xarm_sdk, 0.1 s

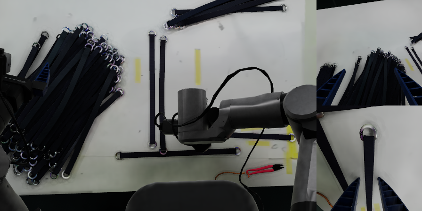R 273 -137 13, -1 -19 -98, 100 -10 1, 36. L 431 321 250, 78 -22 -59, -25 -97 2, 102. Camera 144 8 1172, 18 -1 -98, -4 -100 0
right.set_servo_cartesian([272.5, -136.9, 12.6, 179.7, 10.7, 84.4])
right.set_gripper_position(299)
left.set_servo_cartesian([431.4, 320.8, 250.2, 177.7, -53.9, -12.7])
left.set_gripper_position(850)

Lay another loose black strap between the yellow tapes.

right.set_servo_cartesian([272.6, -137.0, 12.9, 179.7, 10.7, 84.4])
right.set_gripper_position(0)
